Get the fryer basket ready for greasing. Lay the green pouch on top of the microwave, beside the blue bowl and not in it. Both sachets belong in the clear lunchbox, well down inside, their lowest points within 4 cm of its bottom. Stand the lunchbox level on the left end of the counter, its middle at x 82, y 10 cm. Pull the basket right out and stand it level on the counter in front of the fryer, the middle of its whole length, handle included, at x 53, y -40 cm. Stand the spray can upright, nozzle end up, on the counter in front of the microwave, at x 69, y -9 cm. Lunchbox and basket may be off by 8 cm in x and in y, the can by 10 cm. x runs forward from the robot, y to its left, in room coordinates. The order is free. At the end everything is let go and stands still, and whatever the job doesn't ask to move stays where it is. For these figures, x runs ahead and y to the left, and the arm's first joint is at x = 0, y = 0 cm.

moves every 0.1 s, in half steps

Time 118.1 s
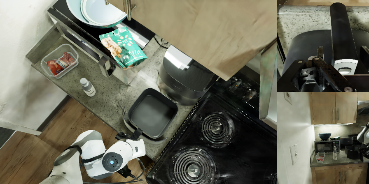C576 R496817272520594528419500558061e422679201

hold
hold
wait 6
R497478497
R496456495
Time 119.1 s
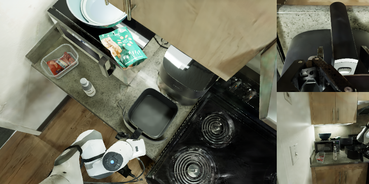C576 R496816273520594528419500558061e422679201

R492428490
R487406485
R478392480501502502528
R470388474501502502527
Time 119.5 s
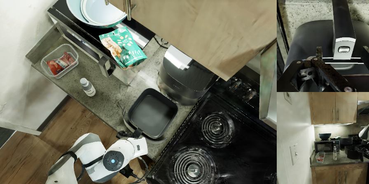C576 R497805273520594528418501557068e418676194

R463388466501502502524
R457388460501502502516
R459404459501502502507
R461420460
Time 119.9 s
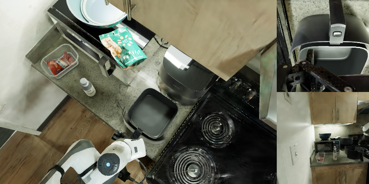C576 R495790271520594528418501557088e411672182

R472450467
R478476473
R483494480
R486502484
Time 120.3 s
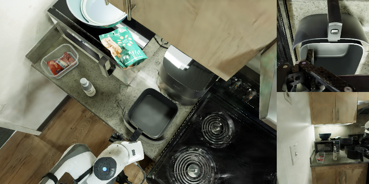C576 R493784268519594528418500557088e407672175

R489504485
R489502487
R492498488
R493496492
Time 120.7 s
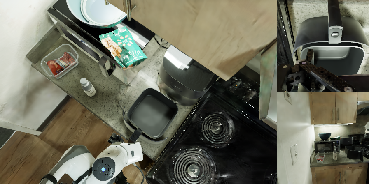C576 R492785267520594527418500558088e407672174

R494496496
R496498499
R497500503
R497500505
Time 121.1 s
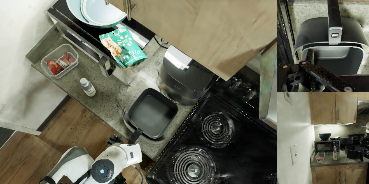C576 R491784266520594528418500558088e406672173

R499502504
hold
hold
hold
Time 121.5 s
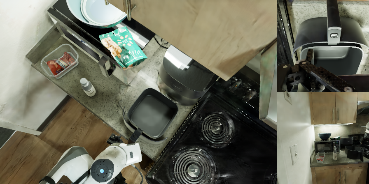C576 R491784266520594528418500558088e406672173

hold
hold
hold
hold
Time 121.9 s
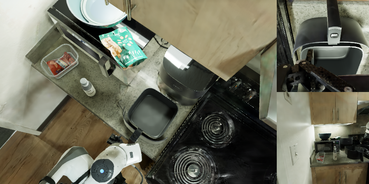C576 R491784266520594528418500558088e406672173

hold
hold
hold
hold
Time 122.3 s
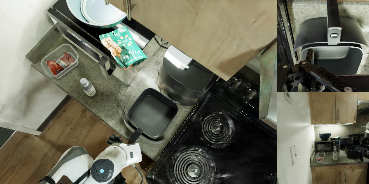C576 R491784266520594528418500558088e406672173

hold
hold
hold
hold
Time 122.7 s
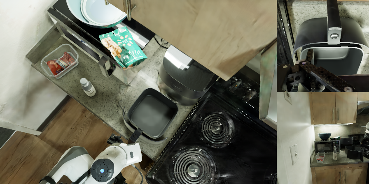C576 R491784266519594528418500558088e406672173

done
